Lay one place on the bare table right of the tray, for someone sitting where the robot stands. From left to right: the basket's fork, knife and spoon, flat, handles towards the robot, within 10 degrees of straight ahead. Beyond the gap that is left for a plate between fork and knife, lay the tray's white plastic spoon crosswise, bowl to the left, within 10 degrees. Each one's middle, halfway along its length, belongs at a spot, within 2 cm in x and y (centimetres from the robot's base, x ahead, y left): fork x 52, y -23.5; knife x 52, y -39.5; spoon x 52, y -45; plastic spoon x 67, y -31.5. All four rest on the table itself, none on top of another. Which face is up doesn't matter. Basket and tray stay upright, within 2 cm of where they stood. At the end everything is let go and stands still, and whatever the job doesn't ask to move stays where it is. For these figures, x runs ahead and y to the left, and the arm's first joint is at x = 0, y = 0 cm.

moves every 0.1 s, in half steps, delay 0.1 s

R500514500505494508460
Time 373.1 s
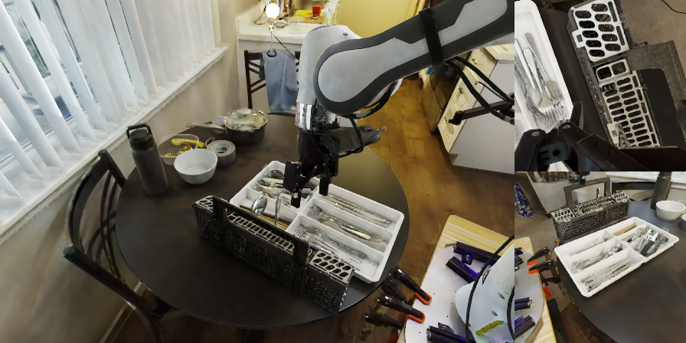C541 R523623357498595469422479441087e619510321

R502530501513488518460
R502542501518482526460
R506546496521478529464
R507528492515484523473
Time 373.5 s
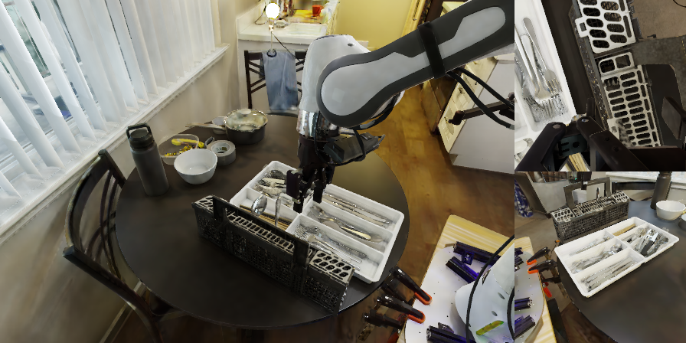C541 R522628358493596474427477436060e619510320

R509520493515486523483
R507514494514486525493
R504514495514486525500
R507508494510490519500
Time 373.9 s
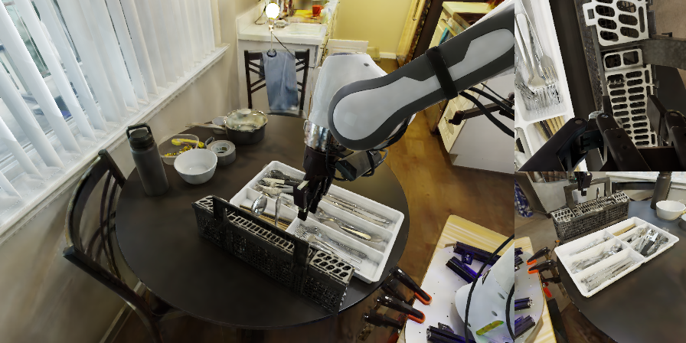C541 R523633358486597480434475429038e621510319

R507506494509490516500
R504504495509492516500
R501506496511490517500
R503508497511490517500
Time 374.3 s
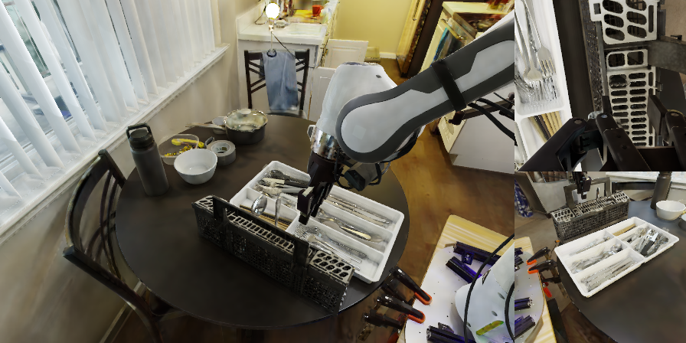C541 R523636358480597483439474425039e622510318

R503510497511490517500
R503504497508492514500
R503496499507496511500
R502490501503498508500
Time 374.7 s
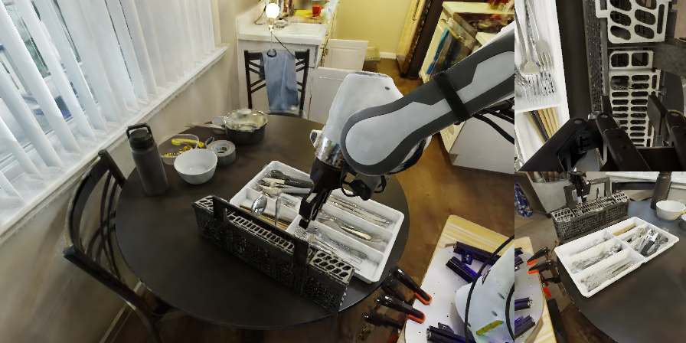C541 R523639357476596486443474422039e623510318

R502488501503498508500
R502488501502498505500
R503488499502498505500
R503490499
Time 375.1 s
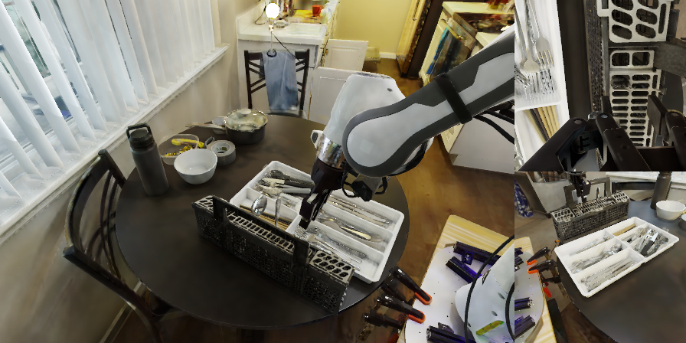C541 R523638357475596486444474421039e623510317

R503492499
R502496501
hold
hold
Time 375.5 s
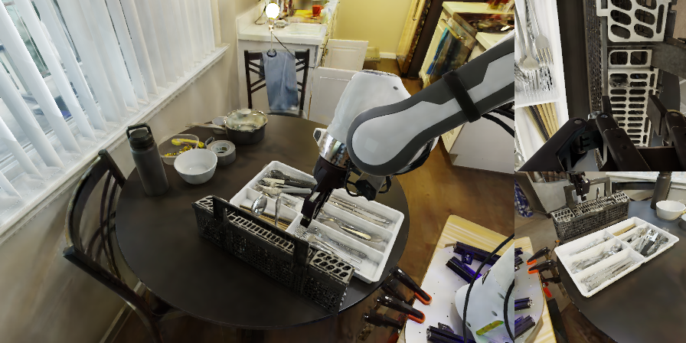C541 R524637357473596487445474421039e625510316

hold
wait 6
R493526497
R488546493497500497500
R488550493
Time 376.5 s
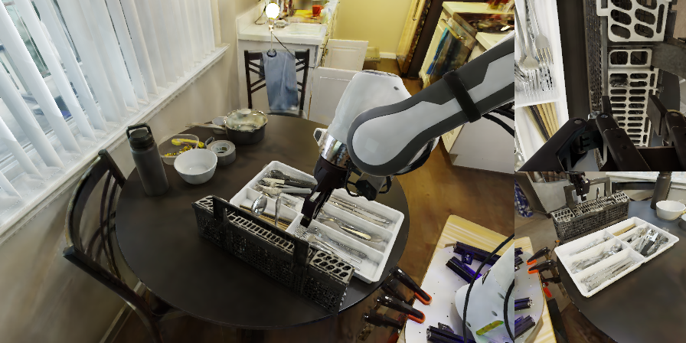C541 R524638357473595487445474421039e625510317

R488556493
R487550495
R484544496
R484532496
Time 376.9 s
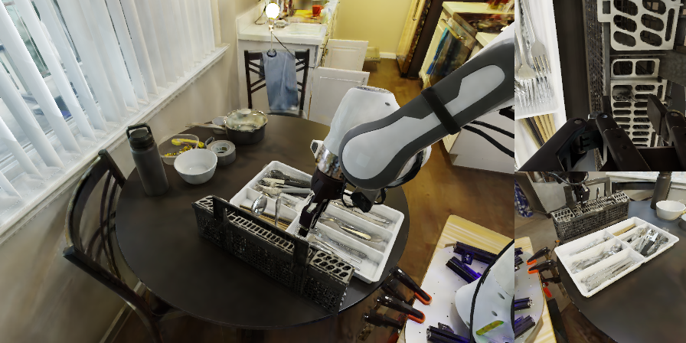C541 R523645356474596486444474421039e619510320

R485526499
R484522498
R484520498
R484520496
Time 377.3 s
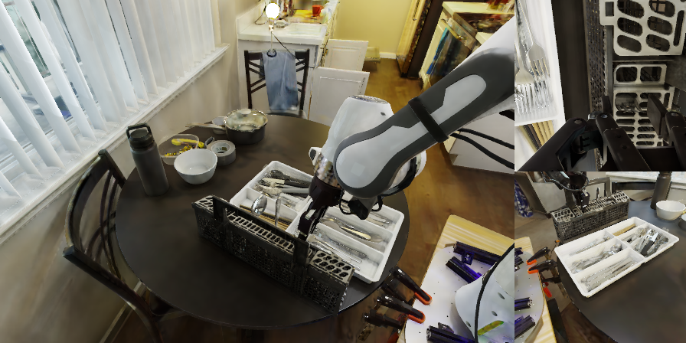C541 R523649355475596486444474421039e615510321

R484522496
R484520496
R485514499
R485510499
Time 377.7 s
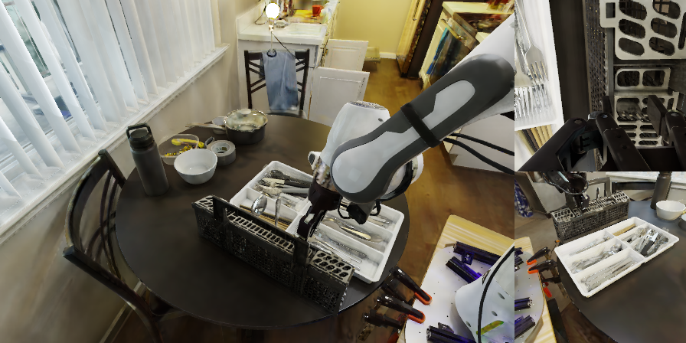C541 R523651354475596486444474421039e613511322

R487504501
R487502499
R487502499
R487502499
R487502499
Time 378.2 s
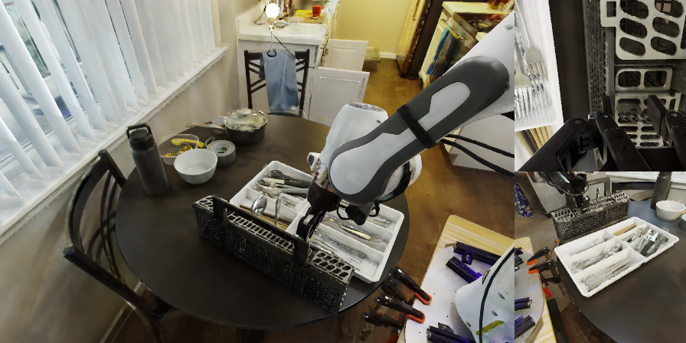C541 R522652354475596486444474421039e612511323

R492502499
R494502498
hold
hold
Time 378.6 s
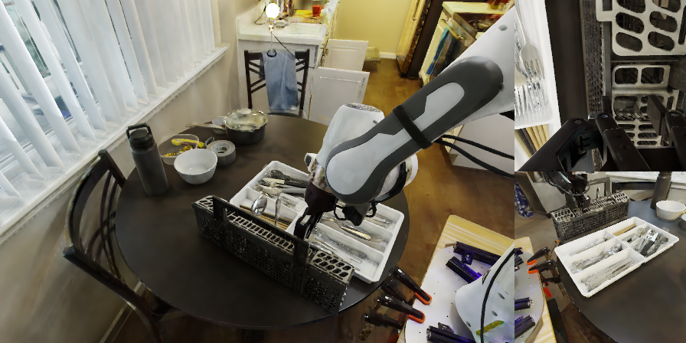C541 R521652354475596486445474421039e611511323

hold
R503498503
R503498503
R503498503
R504498501
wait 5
R503498499498500499462
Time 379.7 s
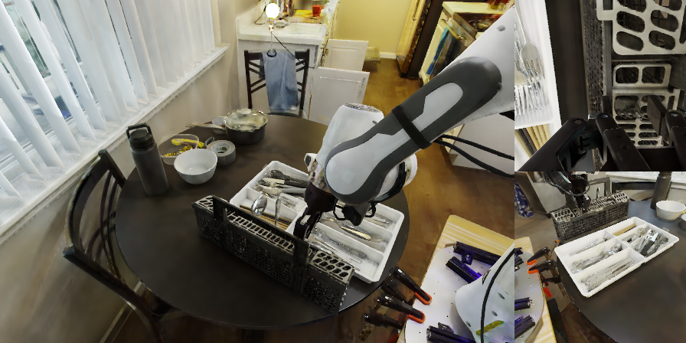C541 R521652354475596486444474421039e610511323

R503498499498500499462
R503498499498500499465
R501498498498500499474
R501498498498500499474
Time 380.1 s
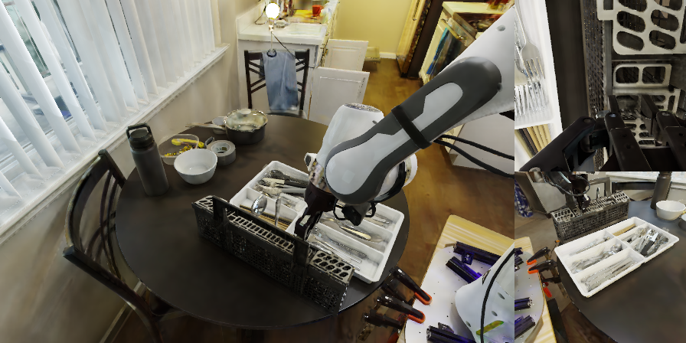C541 R521652355475596486444474421026e610511323

R501498498498500499474
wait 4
R501486503
R500474506
R499460513
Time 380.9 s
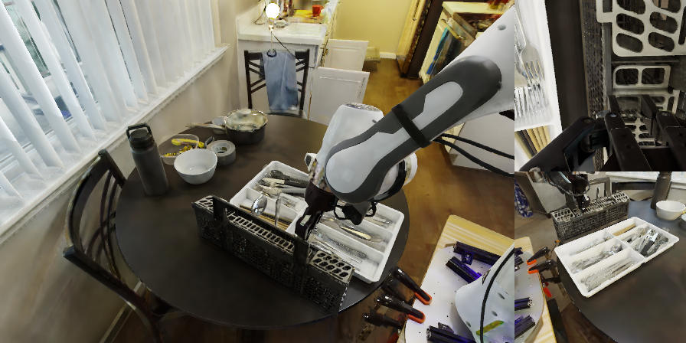C541 R521652354475596485444473422026e611511323

R500452517
R503440520
R507430522
R510416523
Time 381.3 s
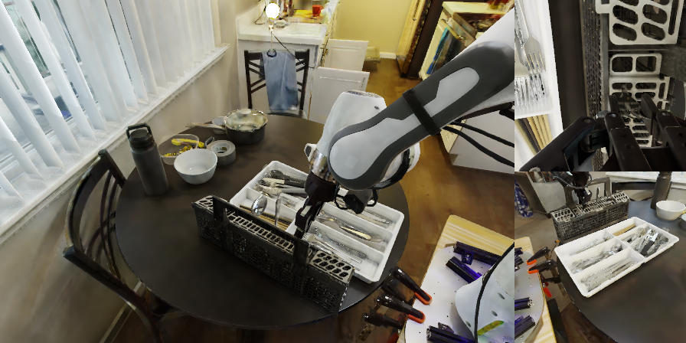C541 R521646356475595484445472421026e616510321

R517406523
R520396525
R523392524
R524386526
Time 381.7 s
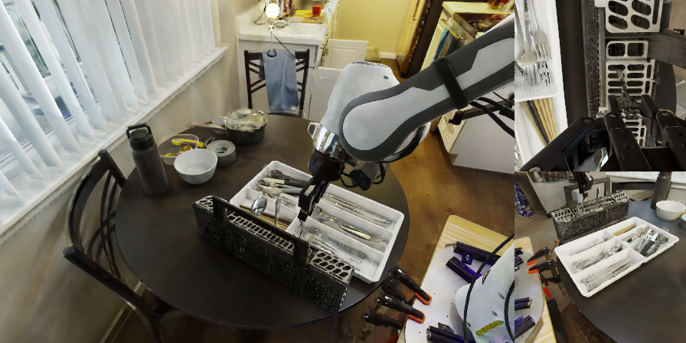C541 R522633359475595484446472421026e625510317

R524384526
R517418522
R510452512
R505484508
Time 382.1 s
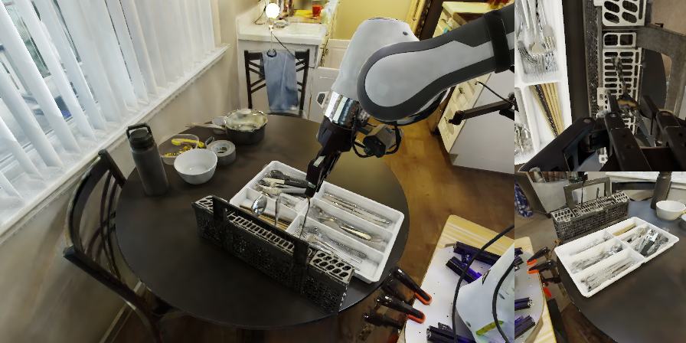C541 R525617362474595484446472421026e634510311

R502502505502504494490
R502506507502504494490
R500506506
R498504506
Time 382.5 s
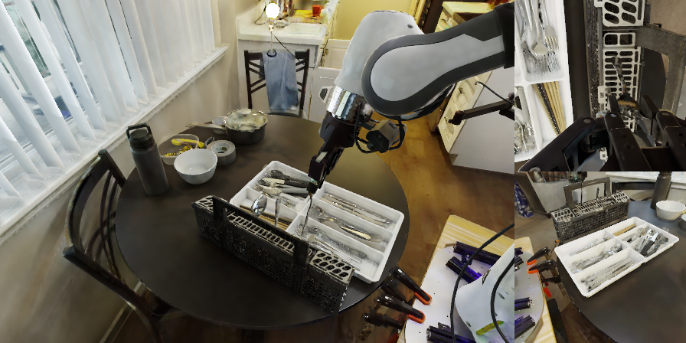C541 R526616363474595485445473421026e635510310

R497504503
R495502502
R493502502
R494500500
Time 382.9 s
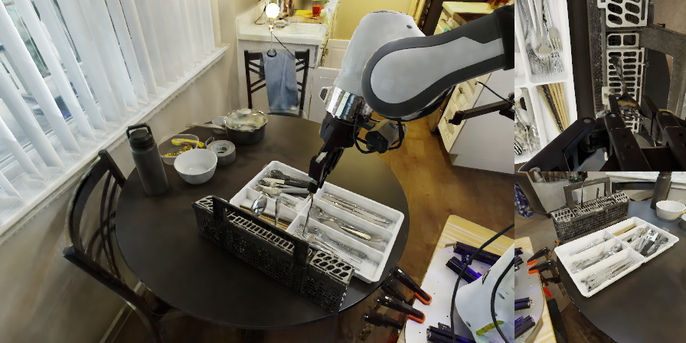C541 R526616363476596486444474422026e635510311

R494500500
R496500499
hold
hold
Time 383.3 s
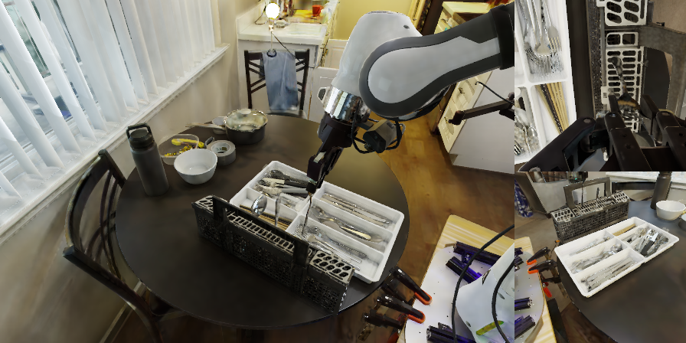C541 R525616363476596485444474422026e634510311

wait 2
R517496523500500496490
R535490550499500491490
R548490570497500486490
R557490581496500483490
